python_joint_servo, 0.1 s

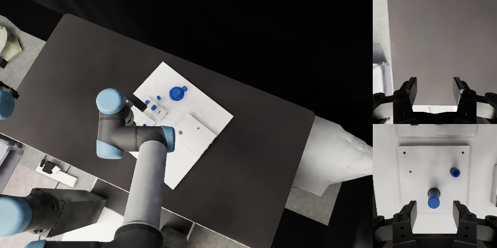R joints -158 -74 115 -131 -90 39, 425 65 81, 0 0 -100, -30 -95 0, 45. L joints -165 -98 123 -115 -90 14, 350 480 185, 0 0 -100, 0 -100 0, 44. Camera 269 -231 1130, 22 9 -97, 39 -92 0
right.servo_j([-2.759, -1.295, 2.010, -2.281, -1.568, 0.682])
right.gripper.move(0.045)
left.servo_j([-2.886, -1.709, 2.144, -2.005, -1.570, 0.253])
left.gripper.move(0.044)

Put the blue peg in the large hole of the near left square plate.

right.servo_j([-2.759, -1.300, 2.006, -2.278, -1.567, 0.682])
